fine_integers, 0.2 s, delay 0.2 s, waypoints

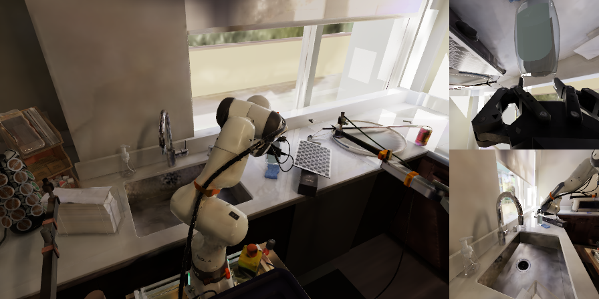R 549 -587 159, 56 -58 -59, 74 67 4, 61. Camera -554 176 904, 78 -33 -53, -38 -92 0
54940,-58738,15876,9262,20350,-4114,6112

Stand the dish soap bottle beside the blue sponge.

53740,-59538,16476,8484,19282,-4352,2204
